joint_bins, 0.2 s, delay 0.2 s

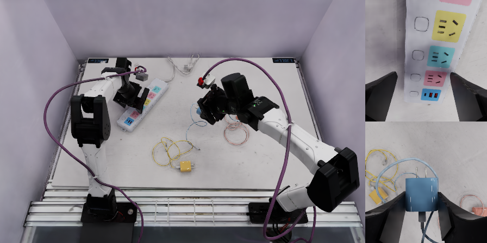R joints 34 81 69 -26 -15 -12, 310 -48 223, 48 64 -60, 80 -60 1, 43. L joints -4 124 99 -50 6 19, 446 264 51, 24 -13 -96, -41 -91 3, 82. Camera -179 11 962, 52 3 -86, 1 -100 -3

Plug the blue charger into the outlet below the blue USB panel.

128 128 128 128 128 128 0 125 140 147 114 126 130 255
